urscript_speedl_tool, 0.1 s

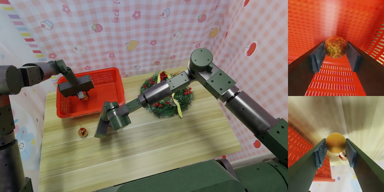R -226 771 271, -39 92 6, -12 1 -99, 36. L -346 772 451, -3 100 7, -92 0 -40, 38. Camera 828, 0 86 51, 100 0 0

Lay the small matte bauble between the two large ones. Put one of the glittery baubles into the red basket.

speedl(in_tool([0.004, 0.002, 0.003, 0.00, 0.00, 0.00]), a=5) # right
rq_move(199) # right
speedl(in_tool([0.000, 0.000, 0.000, 0.00, 0.00, 0.00]), a=5) # left
rq_move(192) # left
